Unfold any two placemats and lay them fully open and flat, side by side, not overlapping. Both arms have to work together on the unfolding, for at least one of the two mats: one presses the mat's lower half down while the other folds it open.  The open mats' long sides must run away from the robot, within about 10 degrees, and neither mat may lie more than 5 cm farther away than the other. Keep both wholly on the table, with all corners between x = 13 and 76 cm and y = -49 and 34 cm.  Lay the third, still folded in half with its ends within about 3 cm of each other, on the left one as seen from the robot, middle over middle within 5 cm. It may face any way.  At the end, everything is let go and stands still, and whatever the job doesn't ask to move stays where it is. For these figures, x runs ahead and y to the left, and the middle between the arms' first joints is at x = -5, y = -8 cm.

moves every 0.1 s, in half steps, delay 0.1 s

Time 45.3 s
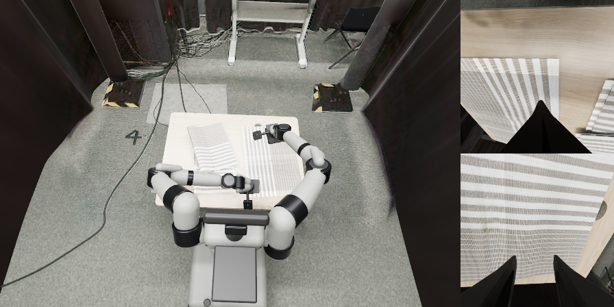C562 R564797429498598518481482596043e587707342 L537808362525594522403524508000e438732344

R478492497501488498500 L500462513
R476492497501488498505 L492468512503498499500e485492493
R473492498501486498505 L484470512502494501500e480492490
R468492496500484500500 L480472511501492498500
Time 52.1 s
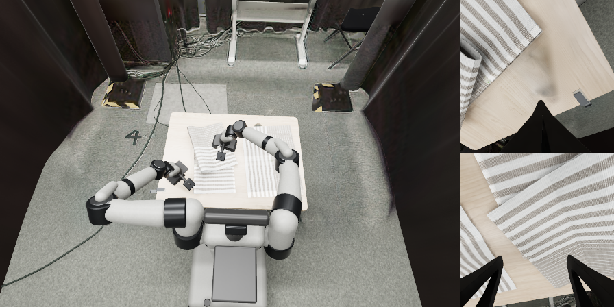C562 R501797412495600505402494519074e560710353 L447795370505599509435510425000e412691301

R478498495501488498500 L472490515502492501500
R481500494499488497500 L472490515501494503500
R481498492499488497500 L472490515501494503500
R485498495501490498500 L479492512502494501500
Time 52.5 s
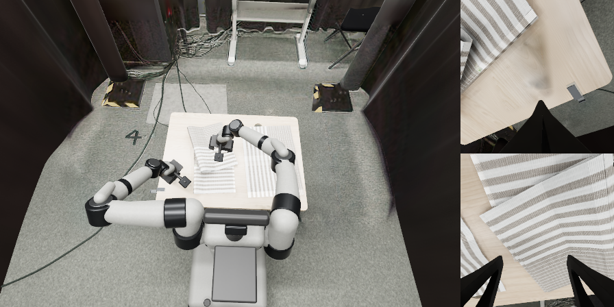C562 R497797411495600504401495512074e557711354 L441794371504600509439509421000e412690300

R483498495501488498508 L478492510501494503500
R481498494501488498508 L476492511499494502500
R477498493499488497505 L471490514499492502500
R477498493499488497500 L471492512501492503500
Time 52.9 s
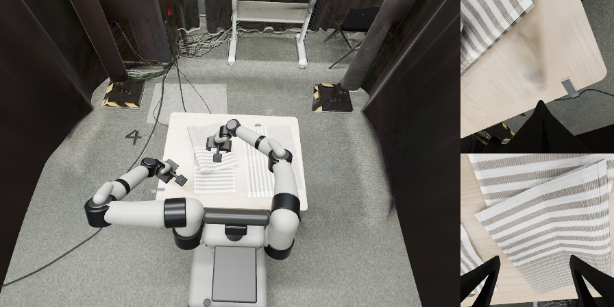C562 R494797410496600504400496506081e554712354 L436794371503600507443508418000e412690300

R481498494501488498500 L472492510501494503500
R481500494501488498500 L473492513500494500500
R478498495499488497500 L471492514500492500500
R481498494499490497500 L478492510501494503500
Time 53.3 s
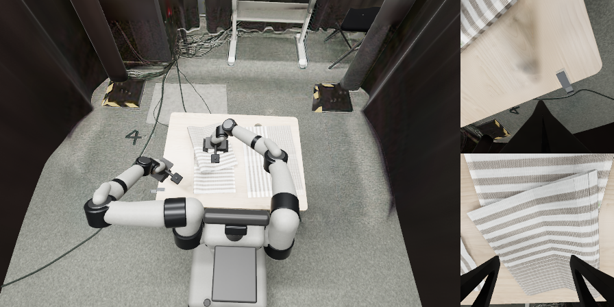C562 R490797409497600503400497499081e550713354 L430794372503600506448507415000e412690299

R481498492501488498505 L478492510501494503500
R483500493501488498505 L476492511499494502500
R481498494501488498500 L469492513499492502500
R479498494499488497500 L473492513499492502500
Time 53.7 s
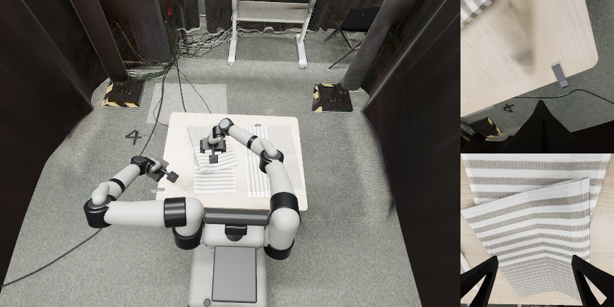C562 R487797408498600502400498492085e546714354 L424794372502600504453505412000e412690299

R477498493499488497500 L474492511501494503500
R477500493500488500500 L474492511501494503500
R479500494500488500500 L473492513499494502500
R483498495501490498500 L477492512499494502500
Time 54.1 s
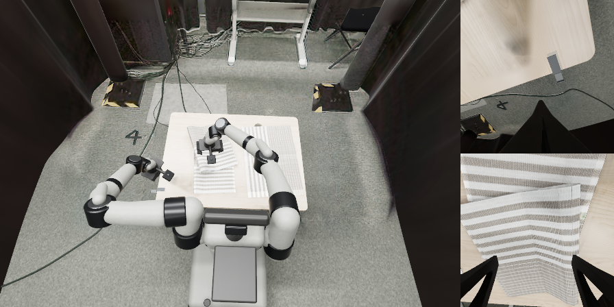C562 R483797407498600502401499485085e541714354 L418794372502600503458503409000e412690299

R483498495501490498505 L482492511502496501500
R483498493498490499505 L486494512502496501500
R485498493498492499500 L483492514501496503500
R485498493500492500500 L485492514501496503500
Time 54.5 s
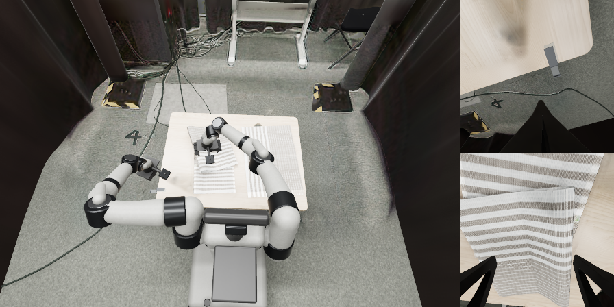C562 R480797406499600501402499480089e537715354 L414794373501600502462502408000e411690300

R485498495500492500500 L488492513502496501500
R489498496500492500500 L490492512
R489500495501494498500 L492494512500498500500
R489500495500494500500 L492494512
